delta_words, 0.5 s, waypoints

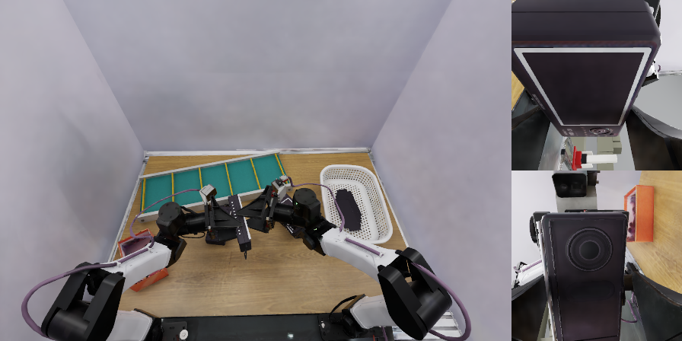R -39 647 337, -95 10 28, 13 99 10, 86. L -54 647 302, 98 -2 18, -1 -100 -6, 76. Camera 887, 0 78 62, 100 1 0

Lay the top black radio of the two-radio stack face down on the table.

R left 10 up 2 near 2 tipnear 2 tipleft 7 L tipaway 0 close 15
